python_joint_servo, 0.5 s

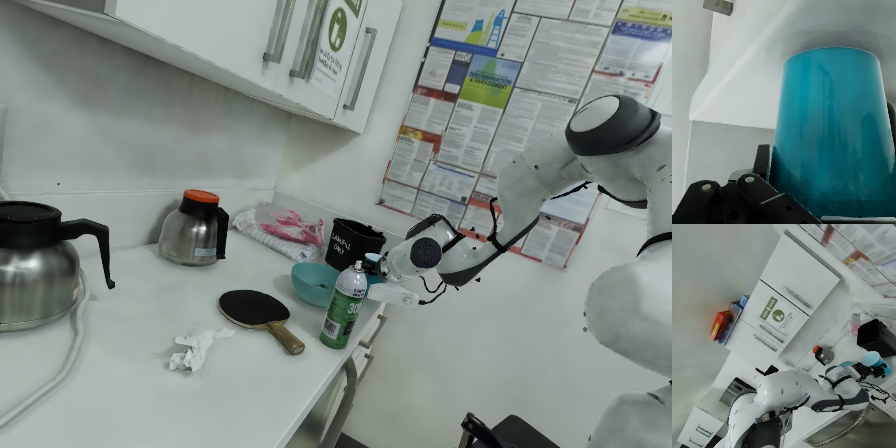R joints -56 41 34 -113 -150 145 138, 661 -293 67, 69 -50 -53, 58 81 -1, 80. Camera 48 544 411, 69 -69 -22, -63 -72 29
arm.servo_j([-0.973, 0.717, 0.596, -1.976, -2.616, 2.532, 2.400])
arm.gripper.move(0.080)

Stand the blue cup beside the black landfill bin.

arm.servo_j([-0.967, 0.753, 0.596, -1.939, -2.623, 2.538, 2.396])
